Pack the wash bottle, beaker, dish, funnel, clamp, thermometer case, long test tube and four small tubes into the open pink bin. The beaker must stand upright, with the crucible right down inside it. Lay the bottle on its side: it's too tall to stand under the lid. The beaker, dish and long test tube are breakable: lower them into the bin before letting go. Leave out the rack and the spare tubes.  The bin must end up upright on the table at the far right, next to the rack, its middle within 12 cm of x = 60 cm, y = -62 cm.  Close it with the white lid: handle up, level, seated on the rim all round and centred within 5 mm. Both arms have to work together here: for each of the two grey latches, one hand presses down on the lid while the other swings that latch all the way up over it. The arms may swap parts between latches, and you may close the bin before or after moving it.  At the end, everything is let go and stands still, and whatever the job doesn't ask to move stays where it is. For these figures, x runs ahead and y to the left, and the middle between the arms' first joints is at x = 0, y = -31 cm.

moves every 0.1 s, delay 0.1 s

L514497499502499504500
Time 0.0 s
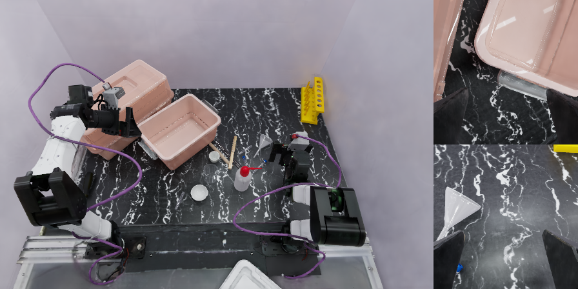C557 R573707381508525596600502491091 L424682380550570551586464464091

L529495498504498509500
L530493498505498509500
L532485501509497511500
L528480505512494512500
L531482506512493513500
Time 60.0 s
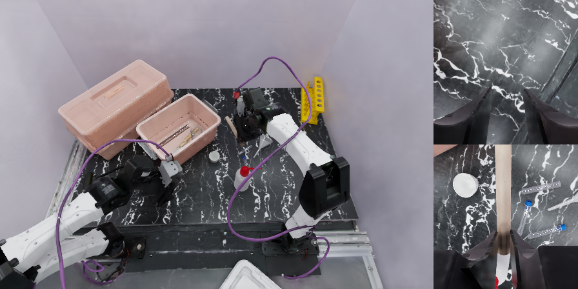C557 R524686379470586542592514536014 L463702328561571535555494417038

R502458495489518509490 L501511505507488498500
R501457495489519509490 L501504509507490498500
R499456495489519510490 L500498512507491498500
R498462494490517509490 L500493515507492498500
R489467495491520510490 L500493514506494498500
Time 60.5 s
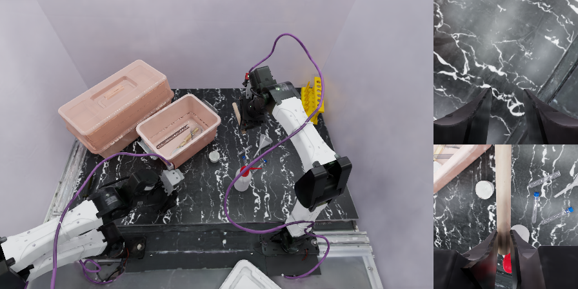C557 R525669382470586542596526515014 L464707325559570540560495420038

R481471496491522511490 L499494512506495498500
R468483499492523510490 L499494512505495499500
R458494501494521509490 L499495510505496499500
R461503499495517506490 L499497507503497499500
R461508502498516505490 L500499504
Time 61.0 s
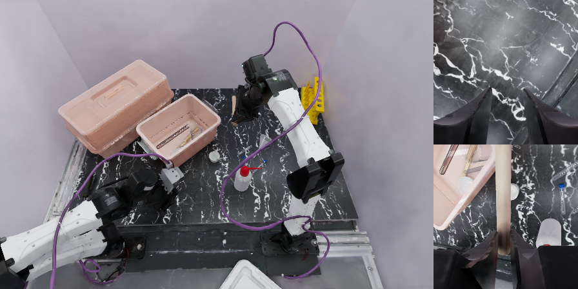C557 R517663383470586542593536491014 L464706328558568545562498422038

R463509508501517504490
R466508511503516503490
R462512511503515503490
R460516512502515503490
R464515512502514502490
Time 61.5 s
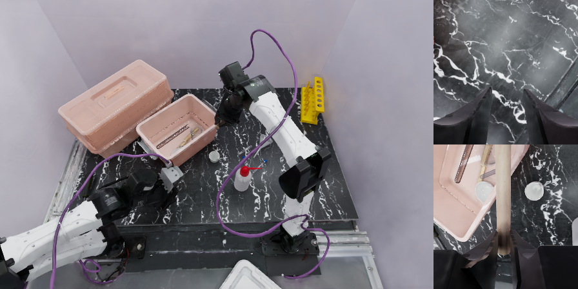C557 R503667383473586544589539477014 L464705329558567546563498423038

R462515511503514503490
R461514512503515503490
R465508512505514503490
R462508512505515503490
R460506513506515504490
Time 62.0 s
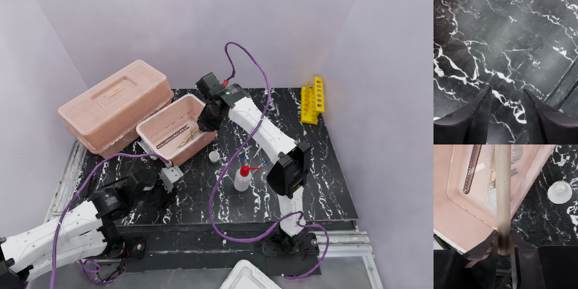C557 R490677384479587545585539466014 L464705329558567546563498423038

R463501513506514504490
R462504512506514504490
R462508512506514504490
R468508511506513503490
R468514509506513502490
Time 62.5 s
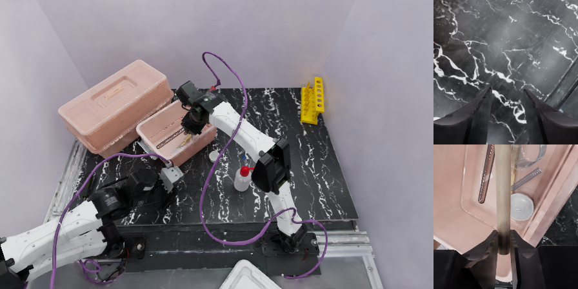C557 R476684387483585549580542456014 L464705329558567546563498423038

R469516510506512502490
R472513510506511502490
R473518509506510502490
R475522508506509501490
R478519508506508501490
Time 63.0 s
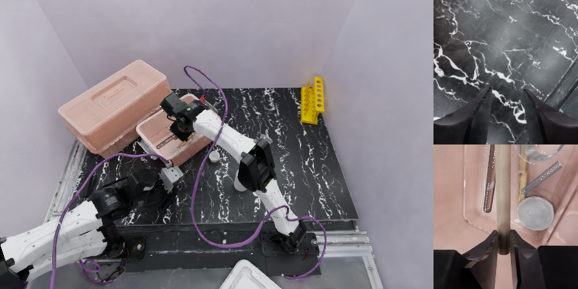C557 R466695388488585552575542449014 L464705329558567546563498423038

R478523508506508501490
R478525507506507500490
R479521508507507501490
R481518507507505501490
R483512506507505501490
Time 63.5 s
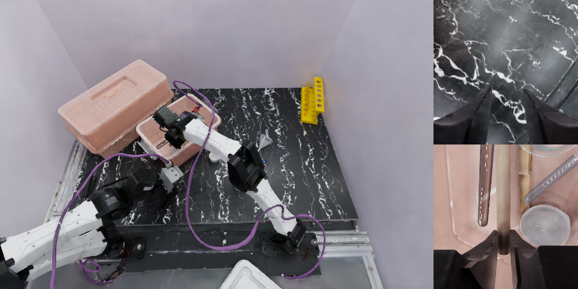C557 R459709389492585553572541445014 L464705329558567546563498423038

R485507506506504501490
R488507504505504501490
R490503503505503501490
R491499502505503501490
R492499502505502500490
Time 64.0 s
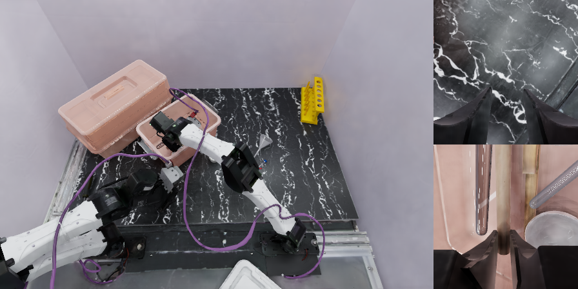C557 R456715390493583555571543444014 L464705329558567546563498423038

R493503500504502499490
R493506500504502499490
R492506500504502499490
R493504500504502499490
R494501499503502499490
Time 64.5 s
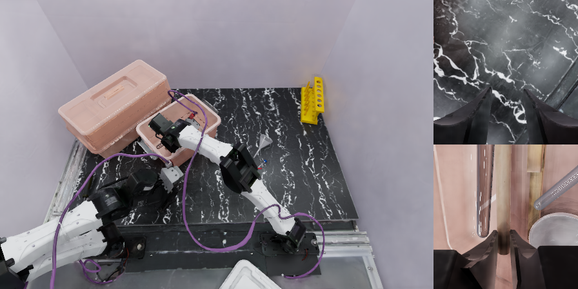C557 R454717390492583556570544444014 L464705329558567546563498423038

R496499499503502499490
R496496500504502499490
R496494500504501500490
R496494500504501499490
R496494500503501500490
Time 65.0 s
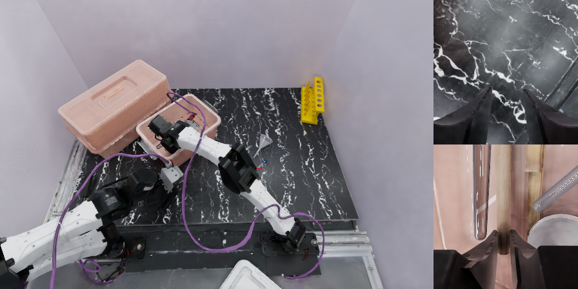C557 R454719390493583556570544444014 L464705329558567546563498423038

R498495500
R500497501
R502499502
R501499502
hold
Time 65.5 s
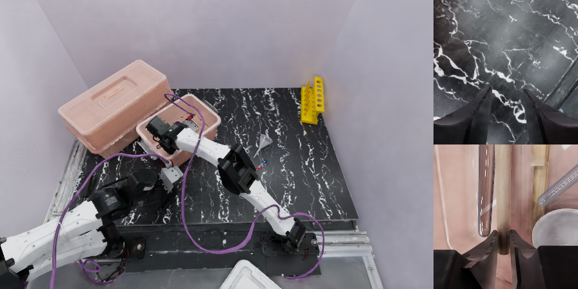C557 R453717389493581558570545444014 L464705329558567546563498423038

hold
R502502500
R503503499
R503503499
R503503499
R502503499
R502503499
R502503500
R502502500
R502502500
R501502499
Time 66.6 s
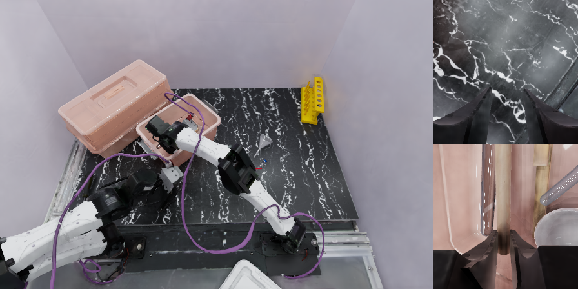C557 R452717390493581558570546445014 L464705329558567546563498423038

R500502499
R500502499
R501502499
R500502499500500500514
R500502499500500500512 L499499500
R505487499501499499511
R510474499502498499500
R512459498506495495500
R512444496510491491500
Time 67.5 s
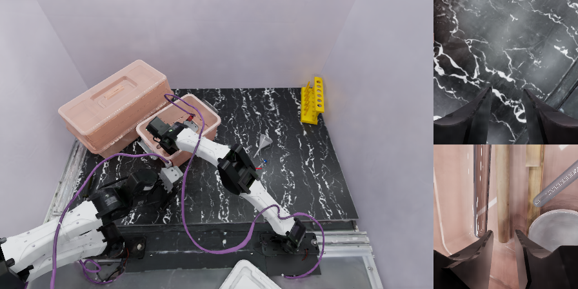C557 R454719389495582557571543444026 L463706329558567546564498423038

R508437500512491493500
R506427501516489492500
R502422500519486491500
R501418497522483490500
R498429496518486494500
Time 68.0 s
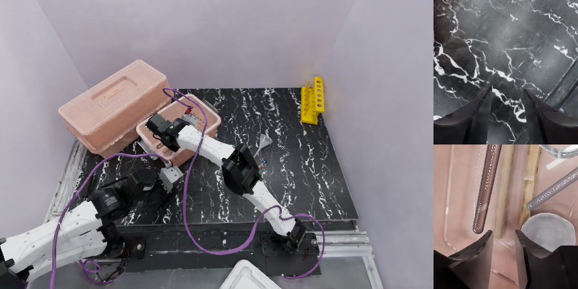C557 R458709389499577564582537456026 L463706329558567546564498423038

R499428496520485494500
R506432496520484494500
R513434494520481491500
R508440495517485495500
R511437494514484498500
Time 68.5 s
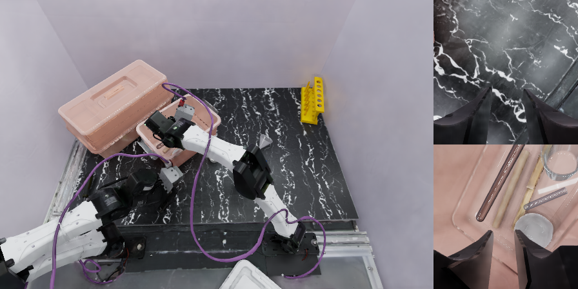C557 R462694386494567574593531479026 L463706329558567546564498423038

R517443490511484499500
R521456487507485497500
R526459486503486498513
R527462486500486500513
R529472487498488500510
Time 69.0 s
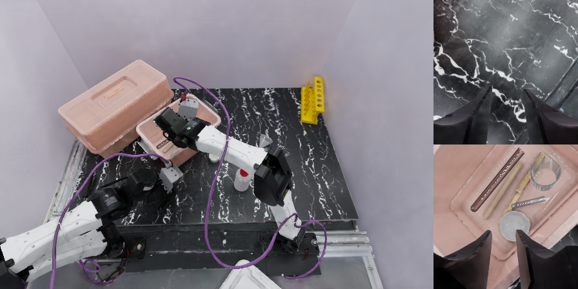C557 R469683381487564576597525496033 L463706329558567546564498423038

R533475485495488499500
R534476481494488498500
R530480480494488498500
R534481477493488497500 L507500506
R536482476492487496500 L514499511
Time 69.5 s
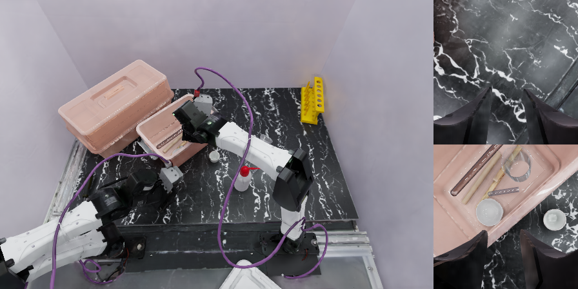C557 R483679378483570570598520504039 L463706329558567546564498423038

R533484478493488496500 L517498514
R536484477492488496500 L527494521
R537485475492488495500 L535488528504500496500
R534486476492489496500 L536484528505500495500
R536486475492489495500 L539483531506500494500
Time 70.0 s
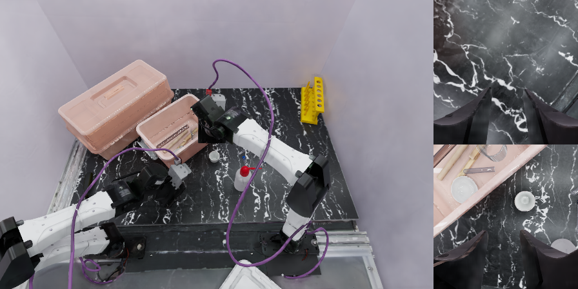C557 R497676372483578560599513511039 L468710333554573543564498423038

R538486474492488495500 L540484532506500494500
R535488475492489495500 L538486530505500495500
R537488474492489495500 L540488531505501495500
R538488474492488494500 L541487532505501495500
R534489475493489495500 L538488530505501495500
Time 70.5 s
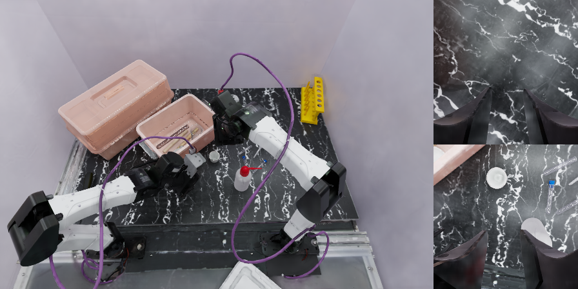C557 R511674367486585550598506518039 L479709342554572543564498423038

R537489474492489494500 L540488531505501495500
R539489473492489494500 L540489531505501495500
R535490475493489495500 L537489528504501496500
R537492474493490495500 L539490530504501496500
R538494472494490495500 L539491530504501496500
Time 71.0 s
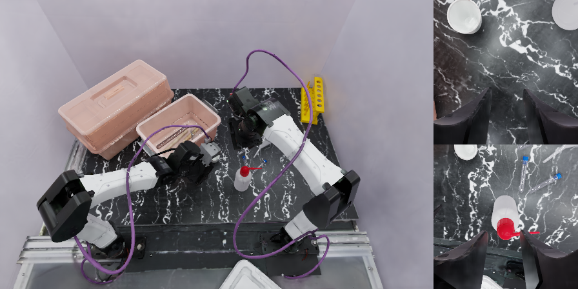C557 R525672361491591541597498525039 L491709353555571544564498423038

R533496475495491496500 L537491527504501496500
R529505477498494500500 L538493528503501497500
R524514480502497504500 L538493528503501497500
R517516484503498506500 L536493526503501497500
R509512493507499508500 L535496525502501498500
